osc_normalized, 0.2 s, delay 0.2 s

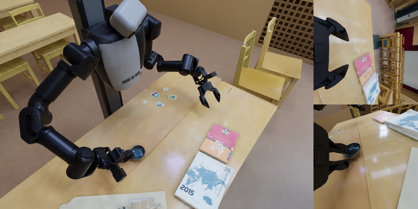R 272 -257 25, 6 61 -79, -27 -75 -60, 18. L 475 334 84, 77 -23 -60, -27 -96 4, 92. Camera 720 -579 1017, -43 53 -73, 78 63 0

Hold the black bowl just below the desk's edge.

[0.000, 0.001, 0.031, -0.001, -0.004, 0.000, 1.00, 0.000, 0.000, 0.000, 0.000, 0.000, 0.000, -1.00]
